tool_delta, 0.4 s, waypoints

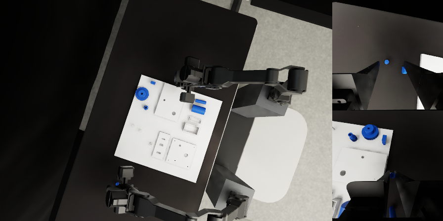R 58 1138 172, -52 85 7, 13 0 99, 9. L -206 1135 -271, -52 85 8, 10 -3 99, 57. Camera 1196, 0 100 4, 100 0 0

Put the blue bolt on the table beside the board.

R475522502497500505491 L500500500500500500501
